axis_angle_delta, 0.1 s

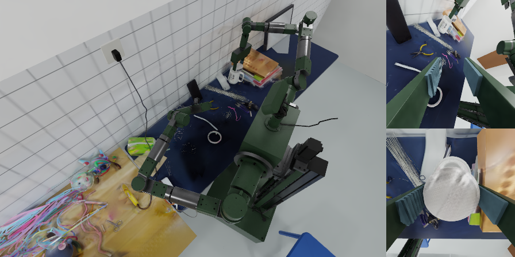R 364 -581 157, 1 0 -100, -27 -96 0, 70. L 354 -88 252, -22 -84 -50, -77 -16 61, 36. Camera 51 574 1162, 27 -45 -85, -86 -51 0

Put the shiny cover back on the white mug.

right position: 0.2 -0.1 -0.2; rotation: -0.94 -0.19 0.29 0.2; gripper: 2.9
left position: 0.0 0.0 0.0; gripper: 3.6
